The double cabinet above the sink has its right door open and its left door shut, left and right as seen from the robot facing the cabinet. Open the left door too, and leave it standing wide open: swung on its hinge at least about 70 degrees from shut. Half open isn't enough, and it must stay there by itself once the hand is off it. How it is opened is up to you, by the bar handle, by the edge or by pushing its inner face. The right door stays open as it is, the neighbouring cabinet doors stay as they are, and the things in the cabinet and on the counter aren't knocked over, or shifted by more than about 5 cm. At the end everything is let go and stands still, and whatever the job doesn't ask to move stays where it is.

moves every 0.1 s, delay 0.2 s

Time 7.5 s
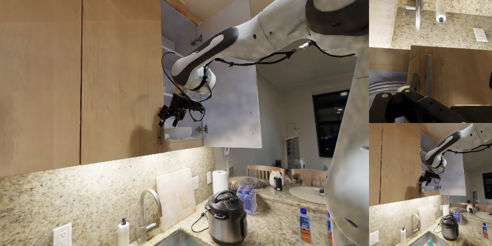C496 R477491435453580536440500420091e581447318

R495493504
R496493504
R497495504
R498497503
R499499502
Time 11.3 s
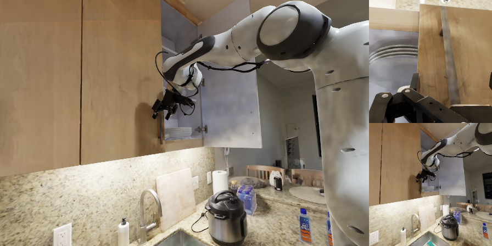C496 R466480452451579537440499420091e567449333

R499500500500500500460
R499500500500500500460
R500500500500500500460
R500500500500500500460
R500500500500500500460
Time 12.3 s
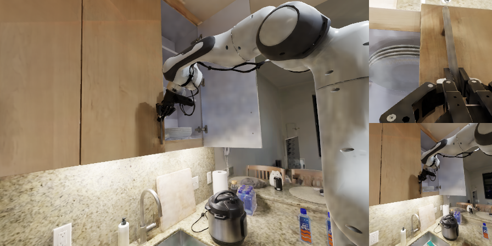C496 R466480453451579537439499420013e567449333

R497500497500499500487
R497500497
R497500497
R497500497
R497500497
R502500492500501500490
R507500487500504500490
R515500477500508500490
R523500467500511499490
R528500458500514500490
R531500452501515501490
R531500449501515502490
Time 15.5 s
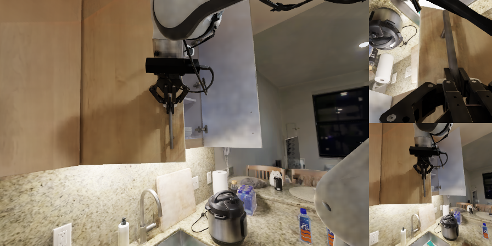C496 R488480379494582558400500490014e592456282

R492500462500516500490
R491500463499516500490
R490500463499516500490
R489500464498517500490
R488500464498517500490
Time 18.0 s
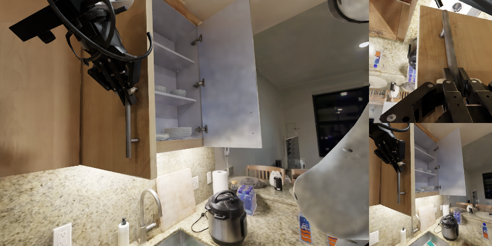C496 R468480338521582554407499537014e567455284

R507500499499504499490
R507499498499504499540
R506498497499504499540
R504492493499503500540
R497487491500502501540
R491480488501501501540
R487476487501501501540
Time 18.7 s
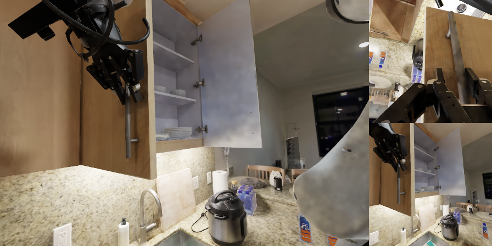C496 R470479336524582552408501539038e565455284

R486473487500502502538
R485471488500502502529
R487474491500501502520
R488478493500501502510
R491485498
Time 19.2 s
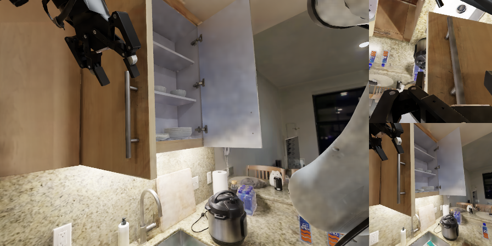C496 R467471328524582552408502540085e559456285

R493491502
R495496505
R496498506
R496499506
R496500506
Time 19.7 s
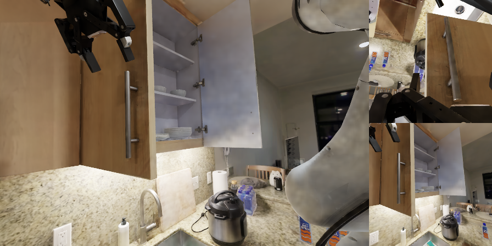C496 R466466325524582552409501541091e554457287

R497500504
R497500503
R498500501
R498500500
R498500500
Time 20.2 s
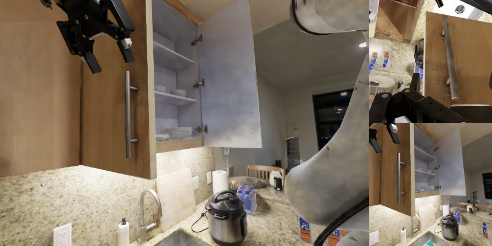C496 R465466327524582552409501541091e553457287

hold
hold
hold
hold
hold
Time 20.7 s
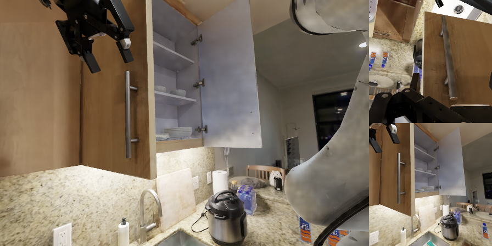C496 R465466327523582552409500541091e553457287

hold
hold
hold
hold
hold
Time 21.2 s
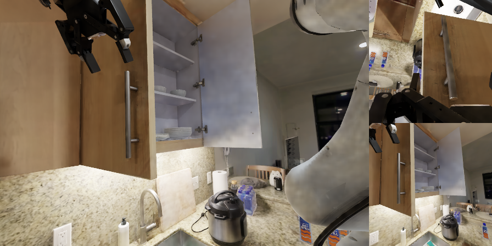C496 R465466327523582552409500540091e553458287

hold
hold
hold
hold
hold
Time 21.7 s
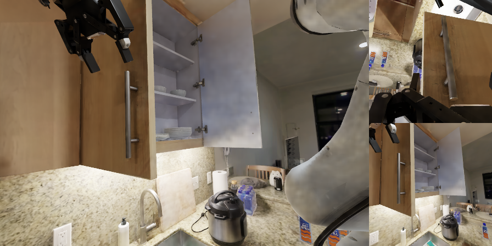C496 R465466326523582552408500540091e553458287

done
